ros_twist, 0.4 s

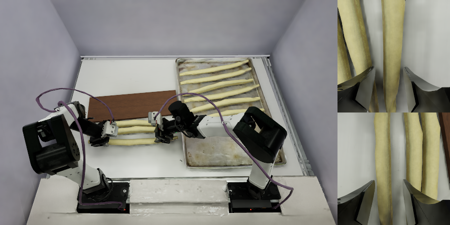R 233 96 53, -1 86 -52, 100 3 3, 45. L 224 314 32, 0 -61 -79, -100 1 0, 46. Camera -109 45 859, 50 -1 -87, -1 -100 1

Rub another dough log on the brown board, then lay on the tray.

right_twist: {linear: {x: -0.001, y: 0.000, z: -0.002}, angular: {x: -0.01, y: 0.01, z: 0.00}}
right_gripper: {position: 0.046}
left_twist: {linear: {x: 0.001, y: 0.000, z: 0.000}, angular: {x: 0.00, y: 0.00, z: 0.00}}
left_gripper: {position: 0.047}
